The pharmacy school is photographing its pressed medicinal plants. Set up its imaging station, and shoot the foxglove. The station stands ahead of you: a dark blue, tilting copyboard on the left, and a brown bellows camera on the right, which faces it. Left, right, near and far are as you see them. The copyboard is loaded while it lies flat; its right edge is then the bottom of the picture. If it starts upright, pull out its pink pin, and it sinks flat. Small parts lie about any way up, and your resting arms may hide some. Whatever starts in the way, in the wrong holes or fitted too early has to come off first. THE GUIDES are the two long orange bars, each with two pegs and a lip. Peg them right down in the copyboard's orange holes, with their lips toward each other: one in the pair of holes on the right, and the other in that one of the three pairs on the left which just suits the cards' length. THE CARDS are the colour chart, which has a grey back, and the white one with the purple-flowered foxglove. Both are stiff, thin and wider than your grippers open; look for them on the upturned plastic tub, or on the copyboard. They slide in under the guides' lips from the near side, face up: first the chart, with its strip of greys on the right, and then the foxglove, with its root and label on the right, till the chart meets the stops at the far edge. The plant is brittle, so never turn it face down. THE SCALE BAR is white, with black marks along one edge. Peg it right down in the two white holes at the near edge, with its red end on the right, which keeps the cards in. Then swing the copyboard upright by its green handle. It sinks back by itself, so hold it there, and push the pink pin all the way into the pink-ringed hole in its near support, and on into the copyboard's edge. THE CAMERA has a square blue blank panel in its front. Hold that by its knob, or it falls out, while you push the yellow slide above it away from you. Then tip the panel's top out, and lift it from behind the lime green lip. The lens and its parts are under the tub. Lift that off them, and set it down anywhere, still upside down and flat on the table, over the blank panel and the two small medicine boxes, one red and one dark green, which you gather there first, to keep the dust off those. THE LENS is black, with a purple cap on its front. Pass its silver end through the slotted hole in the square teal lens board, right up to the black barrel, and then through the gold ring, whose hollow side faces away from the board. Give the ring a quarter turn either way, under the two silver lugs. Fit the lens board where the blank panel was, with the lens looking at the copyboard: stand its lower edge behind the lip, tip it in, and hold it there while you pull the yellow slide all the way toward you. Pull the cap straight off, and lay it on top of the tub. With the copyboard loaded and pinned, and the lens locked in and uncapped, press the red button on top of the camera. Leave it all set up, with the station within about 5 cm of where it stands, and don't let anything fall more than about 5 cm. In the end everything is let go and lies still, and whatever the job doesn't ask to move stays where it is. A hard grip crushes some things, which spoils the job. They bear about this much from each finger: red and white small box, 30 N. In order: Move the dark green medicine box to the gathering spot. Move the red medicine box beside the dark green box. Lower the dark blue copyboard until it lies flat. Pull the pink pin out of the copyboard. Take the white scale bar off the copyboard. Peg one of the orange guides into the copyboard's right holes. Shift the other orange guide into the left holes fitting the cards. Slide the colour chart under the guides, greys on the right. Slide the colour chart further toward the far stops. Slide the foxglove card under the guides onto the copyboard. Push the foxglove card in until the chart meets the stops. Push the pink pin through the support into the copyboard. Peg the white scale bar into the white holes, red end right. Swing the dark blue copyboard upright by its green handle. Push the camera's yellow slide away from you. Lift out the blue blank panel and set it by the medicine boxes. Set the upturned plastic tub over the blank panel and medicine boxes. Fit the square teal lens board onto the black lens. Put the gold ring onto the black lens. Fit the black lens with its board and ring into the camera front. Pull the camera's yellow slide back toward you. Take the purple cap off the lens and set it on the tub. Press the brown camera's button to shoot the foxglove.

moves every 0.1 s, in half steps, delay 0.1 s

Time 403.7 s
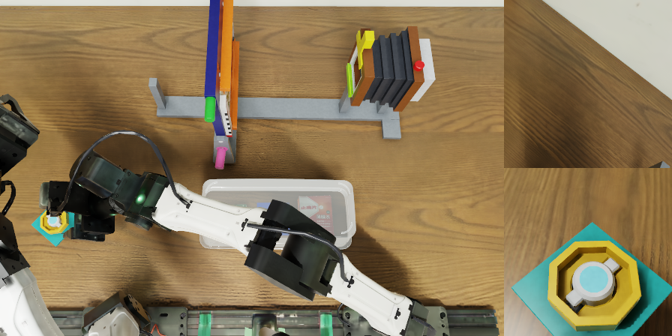C571 R413695295418557492490500599073 L411628315472546584580462547080

L504538529495508496500
L504534525495508496500
L505532518495506496500
L505528513495506496500
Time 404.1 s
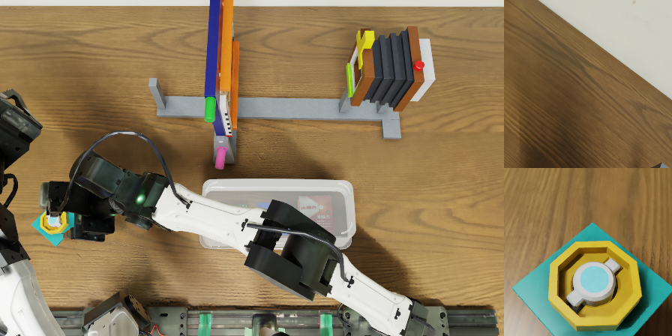C571 R413695295418557492490500599073 L411630318473546585580462546080

L505528513495506496500
L505528513495506496500
L505528513495506496500
L507522510495506496500
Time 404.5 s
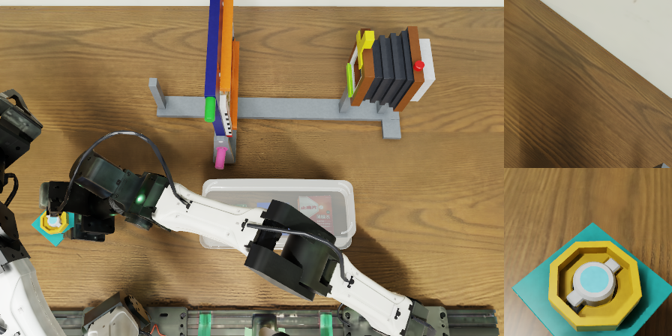C571 R413695295418557492490500599073 L410631318474547585580462546080

L508512507498506496500
L506504503
L504502503
hold
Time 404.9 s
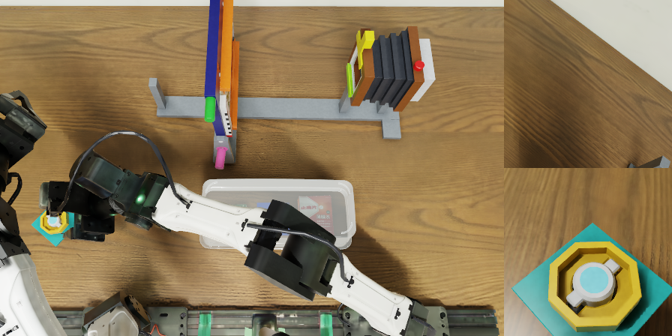C571 R413695295418557492490499599073 L411633319476548584581461545080

hold
hold
hold
hold
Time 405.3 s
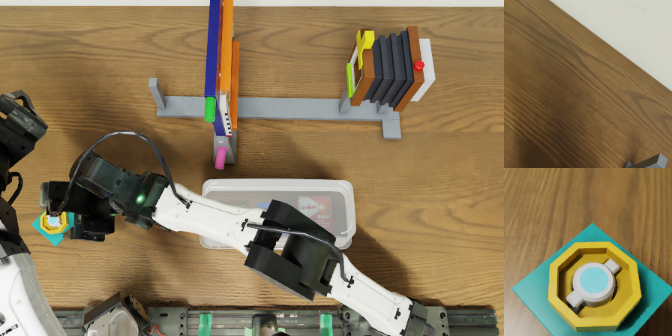C571 R413695295418557492490499599073 L412634320477548585581461544080

R491508500500496500500 L477522494488498502460
R481514499500494500500 L458544489475500504460
R478516498500492500500 L457544487472500503460
R477526494499490498500 L452536487473504505460
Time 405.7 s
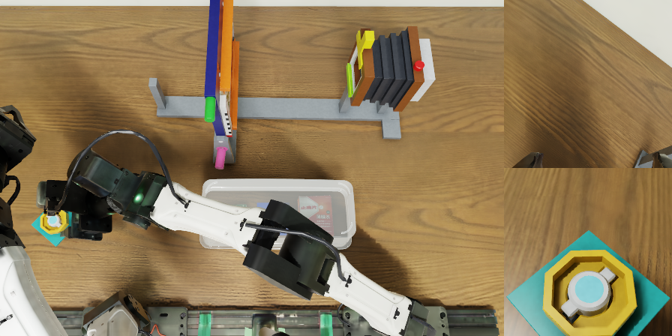C571 R411695296418556492490499599073 L408640319478556580580464548035

R473528492499490498500 L448526487476508506471
R475522491500490500500 L452518487481508508495
R479520491500492500500 L451528490480510504500
R482516492500494500500 L450532488476512502500
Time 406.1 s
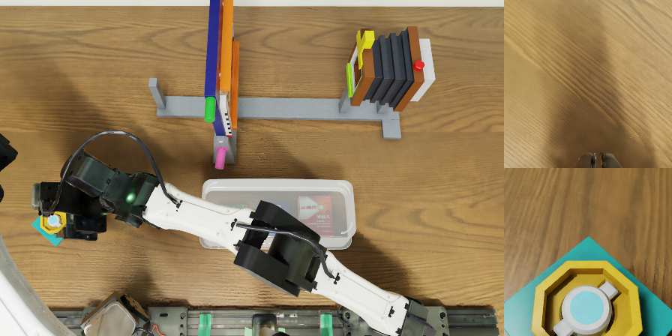C571 R408699296418557490487499599073 L400649316480569570581471552000

R483514493 L449530489478510501500
R485516492 L449534489481512499500
R485518492 L447534485484514495500
R486520494 L445536486485516492500
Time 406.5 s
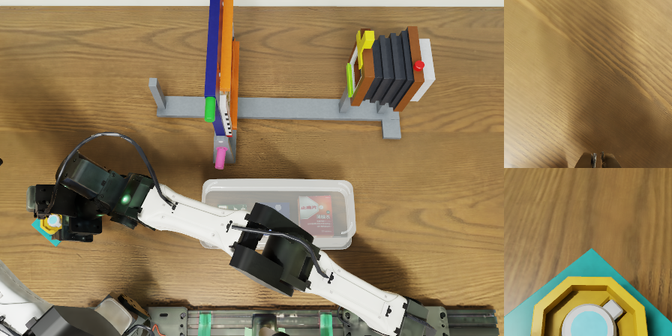C571 R405700295418556489486499599073 L392659314487579559582475552000

R488516495 L447544485485516490500
R494514497 L450546483487518489500
R497510499 L455542483489518488500
R499508498 L461544478488518486500
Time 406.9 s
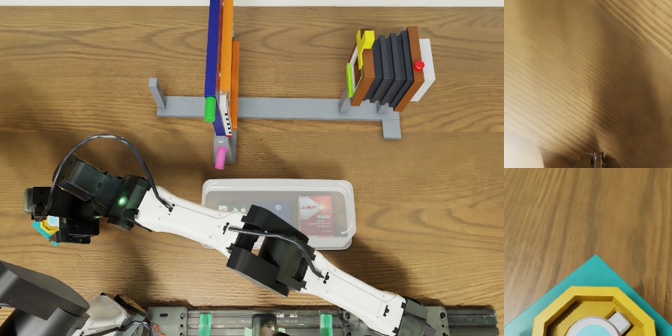C571 R404701295418556488485499599073 L384669310499587550582473550000

R499508498 L467548472489518483500
R499508498 L472544474491516487500
R499508498 L487546466494516485500
R499508498 L503544460495516482500
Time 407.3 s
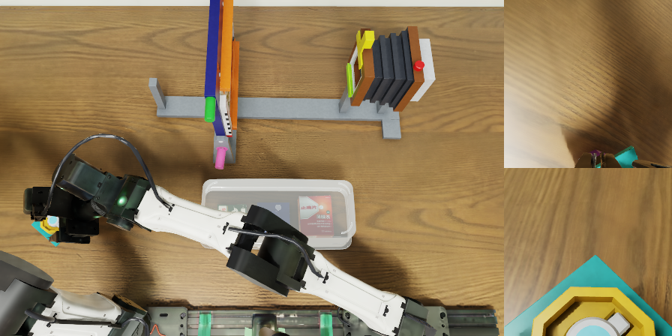C571 R404701295418556488485499599073 L380680305512590542583467546000

R499504498 L509542457495514482500
L519550456498514479500
L529552457499512478500
L531548461499510478500
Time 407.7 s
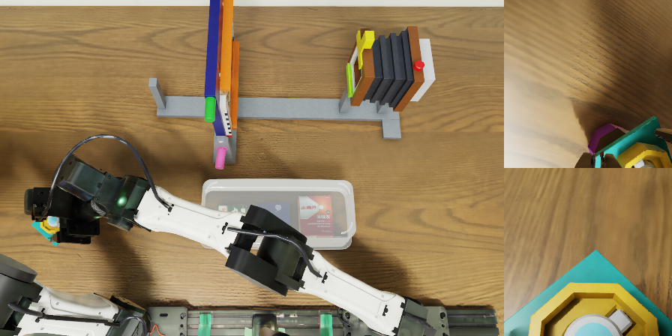C571 R403702295419557488485500599073 L381688299523590538582461542000

L527538470501508481500
L520526478501506486500
L518522491502502490500
L516520500502500492500
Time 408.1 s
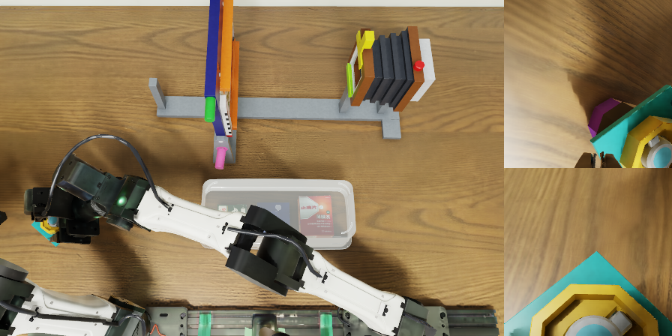C571 R403702295418557488485499599073 L385694294532588536581455538000

L515520503501500493500
L513518507
L513518507
L514518509502498495500
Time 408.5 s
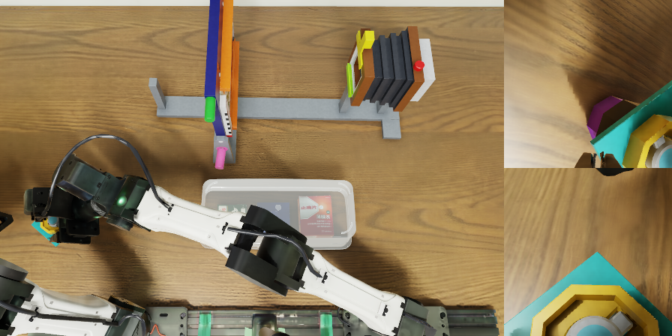C571 R403702294418557488485499599073 L386697294533587536580454538000

L515518510501498493500
L515512510501498493500
L514508509501498493500
L510506506499498494500
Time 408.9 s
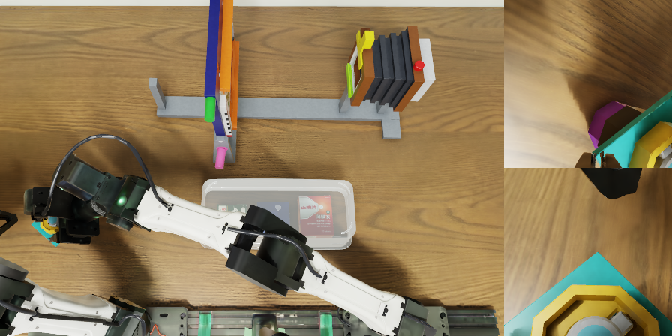C571 R403702294418557488485499599073 L387699294533587537581454537000

L509504504499496494500
L507504505499496494500
L507504505499496494500
L507502505
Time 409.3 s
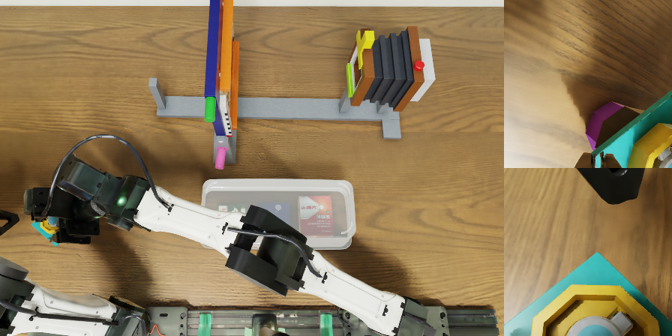C571 R403702294418557488485499599073 L387699295534587537580453537000

L505502502
hold
hold
hold
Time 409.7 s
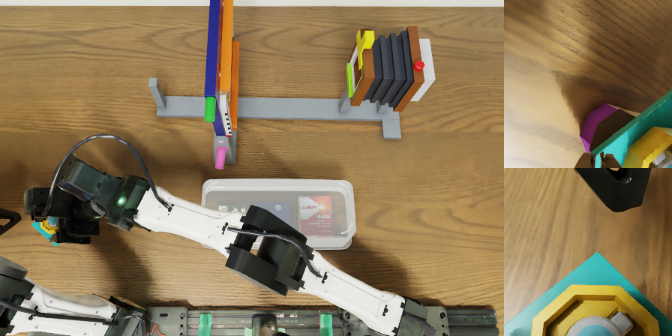C571 R403702294418557488485499599073 L388699295535586537579452538000

hold
R500502500 L505510504
R500504500 L509520509
L507518510
R498504501 L509516509
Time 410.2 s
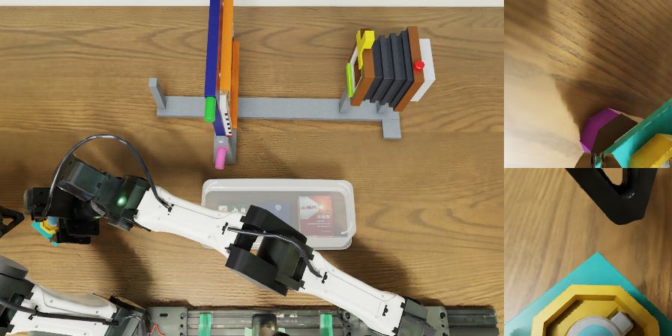C571 R403702294418557488485499599073 L389701296535586537579452538000

R498506501 L506516511
R498506501 L507516510
R500508500 L506512506
R500508500500500500465 L503510505
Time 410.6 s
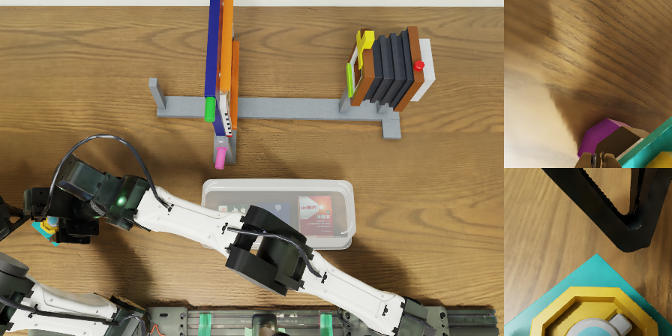C571 R403702294418556488485499599073 L390704297535586537579452538000

R500504500500498500465 L504512507
R500502500500498500482 L505514509
R500502500500500500489 L506514508
R500502500500500500489 L503510505
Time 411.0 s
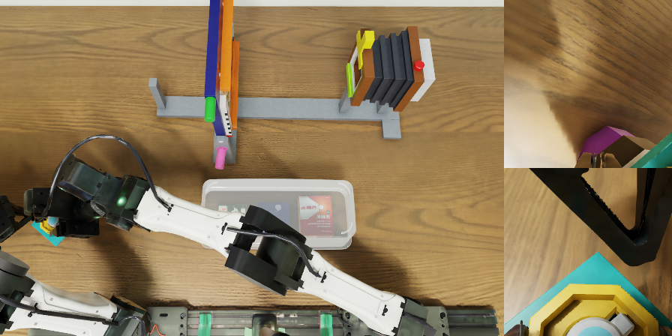C571 R403702294418556487484499599050 L391706298535586537579452538000

R500502500500500500489 L502504504
hold
hold
hold
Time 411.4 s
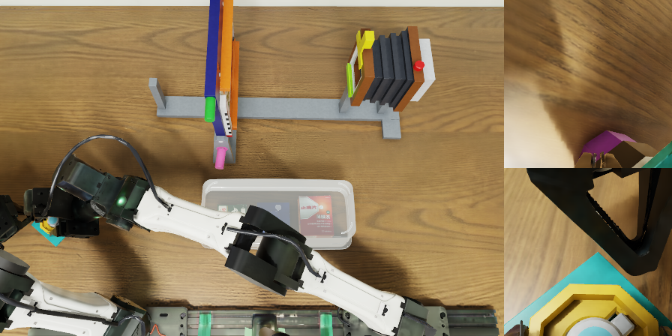C571 R403702294418556487484499599050 L392707299535586537579452538000

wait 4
L499500494
L501500488503498501500
L500498484
L499496480505494502500
L497492477508492502500
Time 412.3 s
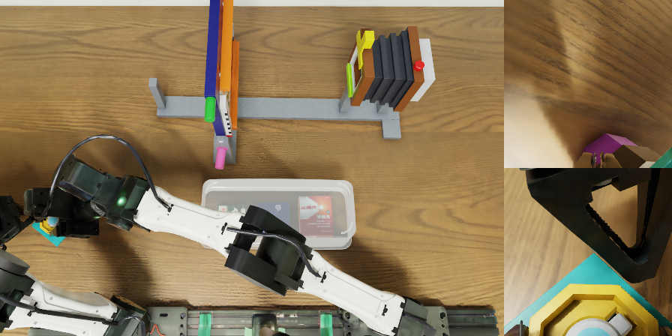C571 R403702294418556487484499599050 L392708299535586538578451538000

L497490472509492504500
L497490477505494504500
L498490479506496506500
L498490479507496505500
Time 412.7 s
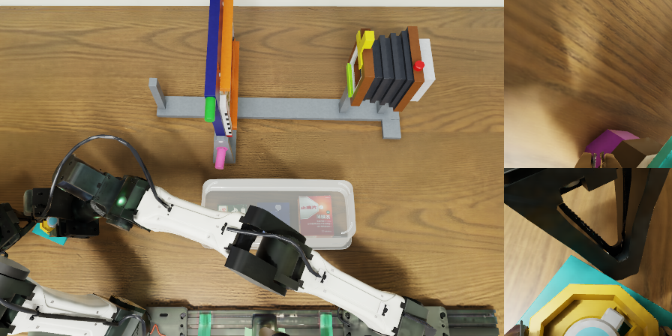C571 R403702294418556487484499599050 L392709296533584542576449541000

L499488473509494504500
L498488479507496505500
L500486482508494507500
L500486484511494508500
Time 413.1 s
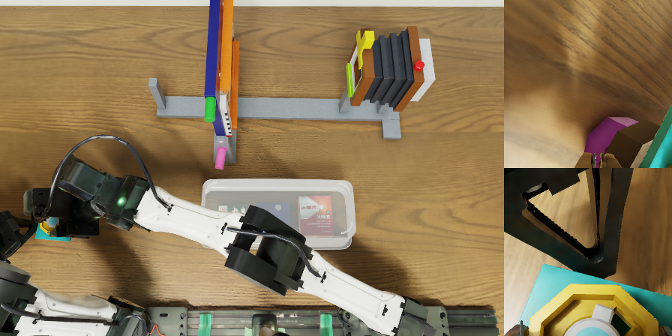C571 R403702294418556487484499599050 L392709293532583546574448542000

L501486481510492506500
L501486481512492505500
L502484483513492507500
L502484483511492508500
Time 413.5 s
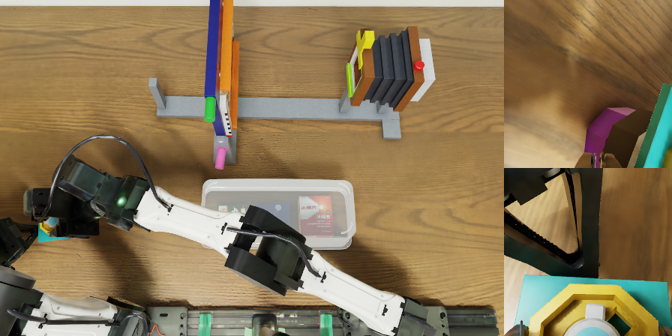C571 R403702294418556487484499599050 L394709291530581550572446544000

L500482487511496508500
L498484488511494508500
L500484487514492509500
L502484487511492508500
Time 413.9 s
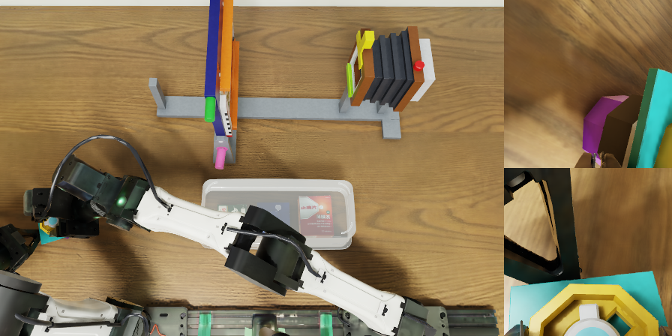C571 R403702294418556487484499599050 L395709289527580554571445545000

L502482487511492508500
L502484487511492508500
L504484486513492507500
L502484490511494508500
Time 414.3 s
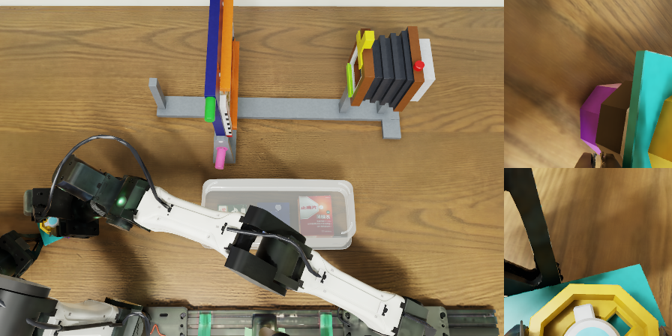C571 R403702294418556487484499599050 L397709287524578558569444546000

L502484490509496509500
L501484488509496509500
L504486486509496509500
L504486486509496509500
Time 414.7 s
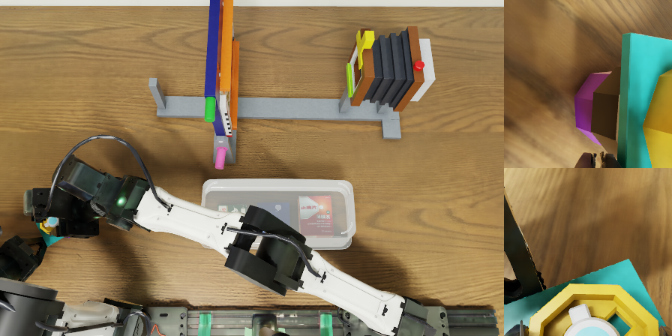C571 R403702294418556487484499599050 L398709285522576561567443547000

L504486486509496509500
L502486487509496509500
L501486488507498510500
L502486492510496510500
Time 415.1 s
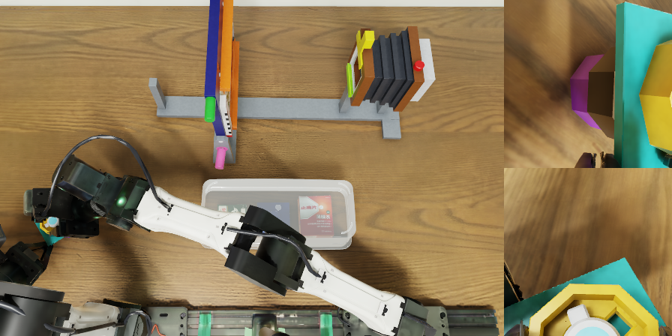C571 R403702294418556487484499599050 L401709283521574563566441547000

L505486493510494510500
L508486494512492510500
L507486496511492508500
L507486496513490507500
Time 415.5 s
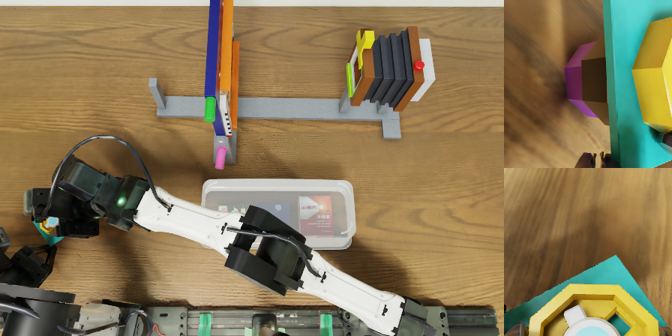C571 R403702294418556487484499599050 L403709282517573566566441547000

L510486497513490507500
L508486498512492505500
L502484499509494504500
L494486501507496505500
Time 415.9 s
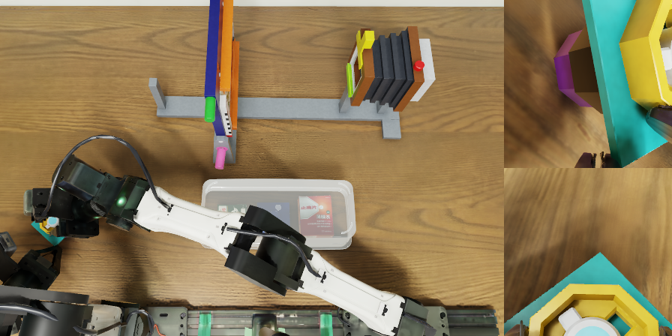C571 R403702294418556487484499599050 L405709281514571569564440548000

L494486501506496506500
L494486501506496506500
L494486501505496504500
L494488501505498504500
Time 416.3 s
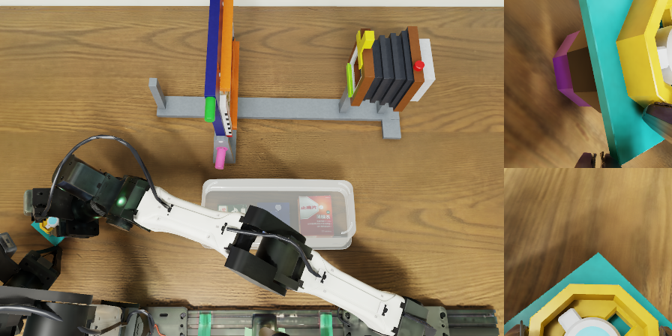C571 R403702294418556487484499599050 L405708281513570570565440548000

L496492502
L496494502
L499496503
hold
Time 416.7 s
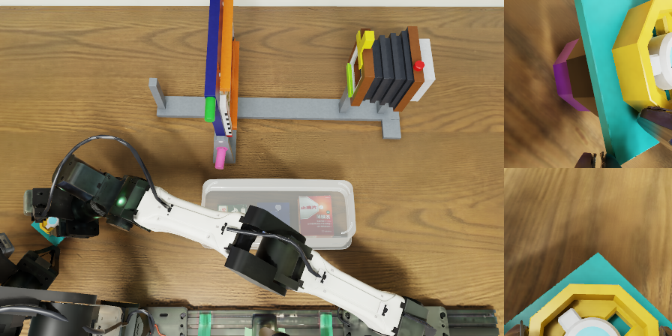C571 R403702294418556487484499599050 L404707281511569571565441548000

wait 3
L492496502
L483494502
L473476478500500504500
L465462455
L466472453498502510500
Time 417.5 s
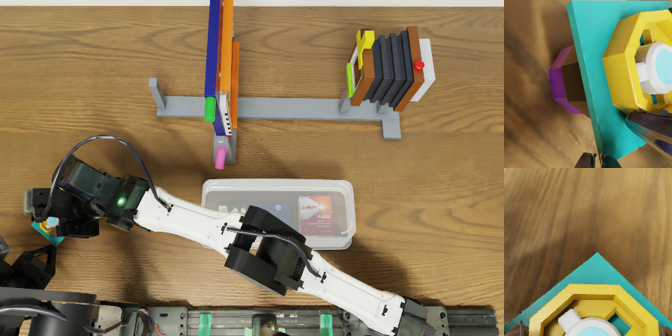C571 R403702294418556487484499599050 L403704280511568573563438548000

L453474466498508526500
L446468479500510534500
R503472501 L437462502504510541500
R502444499 L437458522507510546500
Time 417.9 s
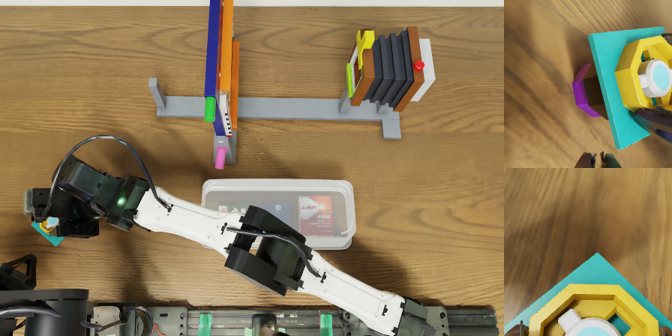C571 R403702294418556487484499599050 L397698276504566575569444546000

R512410510 L441452538511510546500
R518382522501502506490 L448444546514510543500
R538352537503502514490 L454436550516508539500
R525354534506500520490 L470454534510504524500
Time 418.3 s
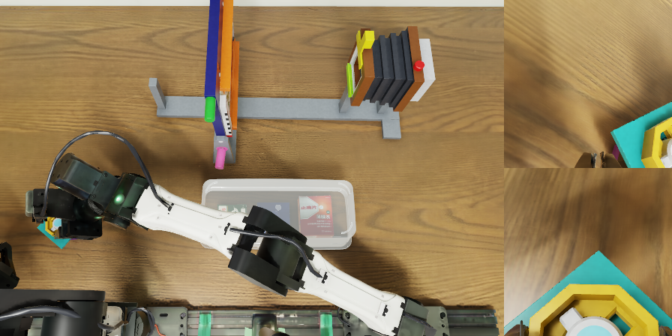C571 R407702293423563485484504599050 L387690282491560580584462538000

R513360534508500523490 L484472517505502509500
R525340539507498526490 L478466523508504514500
R522358524505496522490 L476470519504504516500
R540334533504496525490 L486448533510508522500
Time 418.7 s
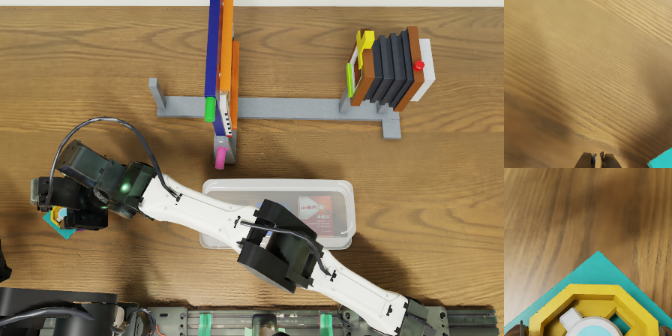C571 R411696297424563486486505599050 L385685286488553584589468533000

R528344531505496527490 L492458523507506517500
R518360520507496526490 L492470515504504512500
R530348527505496527490 L493458522507508517500
R554336533504494525490 L499436537514514526500
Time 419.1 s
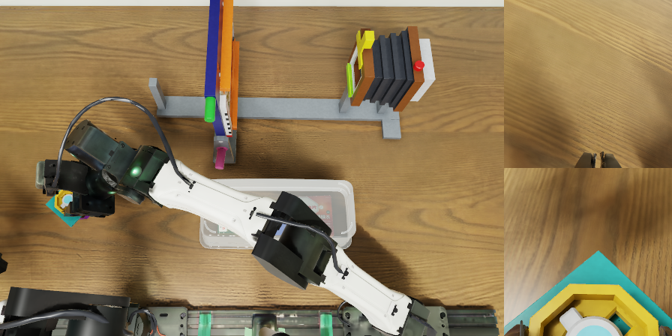C571 R416688301422561486487505599050 L385679289488547587592473528000

R546340532504494525490 L499442532510512524500
R526350527508496528490 L498464517505506513500
R536344524508494528490 L502458524508508514500
R554334525506494528490 L511438537513516525500
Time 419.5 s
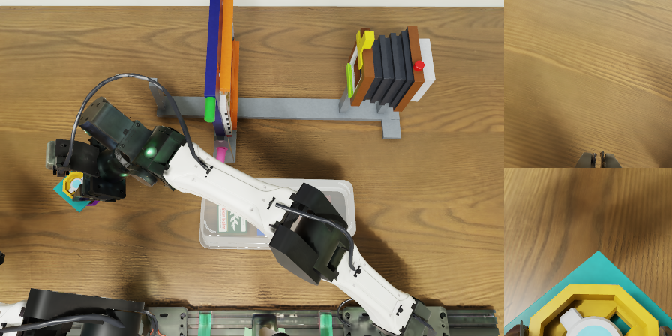C571 R422681306421560486487507599050 L386672294489540591596481520000

R546338523507494530490 L511446533511512521500
R532350522510496531490 L502468517506506511500
R542348519509494529490 L508462523508508511500
R560346520504492529490 L524444537515516519500
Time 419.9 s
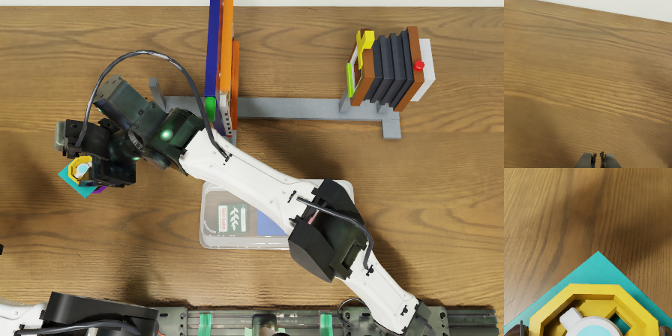C571 R428671310418556486487506599050 L389665298492532595599490512000

R555356518506494528490 L523452531510514515500
R567336528508496532490 L535452531513516511500
R547356511509494529490 L517476523506510506540
R561348508507492535490 L537464530510516510540
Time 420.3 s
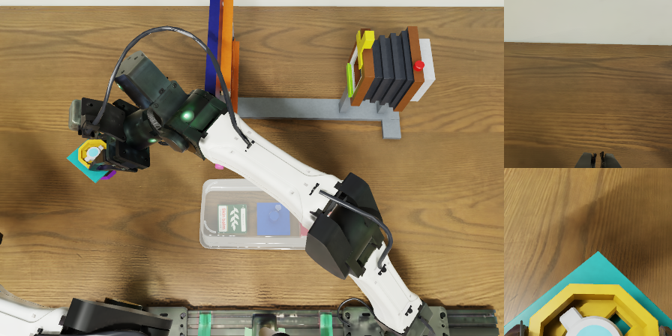C571 R435662315416552486488507599050 L393656303499522597600501501008

R577340513506490540490 L551456536514520513540
R565354511507492535490 L540468528509514509536
R566350510509492538490 L544478524507514501527
R565354499508490541490 L544486527506514499510
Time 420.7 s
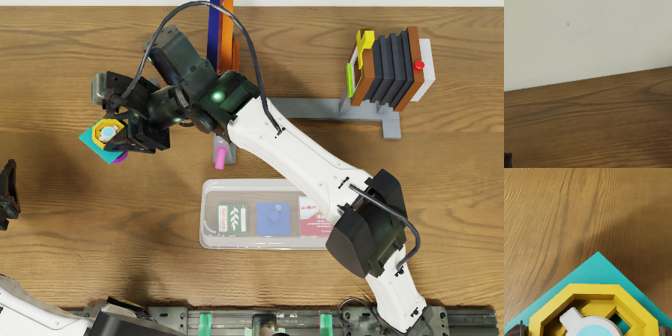C571 R444653320411544485487508599050 L401647308509514599599513489070

R571358494506488542490 L554480530508518502500
R579356499506488542490 L562480526507518501500
R583356499507486539490 L567484523506518499500
R585356493507486539490 L570486524506518499500
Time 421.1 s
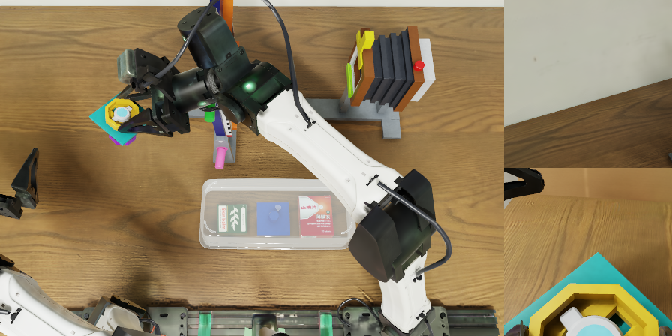C571 R452643324406530485485504599050 L412642312523507597595521476075

R562378485508486532490 L571488514505520497500
R543400475507488521490 L572492507504520495500
R526416468507490517490 L572494503504520495500
R522424473508492514490 L572494498504520495500
